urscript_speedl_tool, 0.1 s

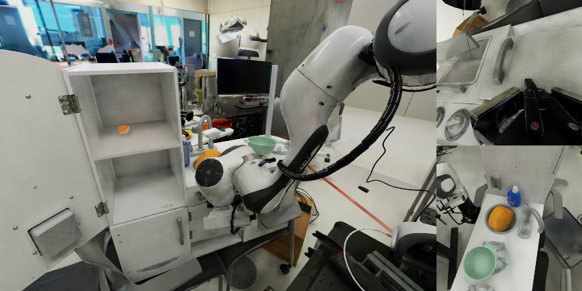R 35 535 590, 17 81 56, -98 20 0, 0. Camera 426, 0 43 90, 100 0 0

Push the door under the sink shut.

speedl(in_tool([-0.021, 0.006, 0.013, 0.00, 0.00, 0.00]), a=5)
rq_move(255)
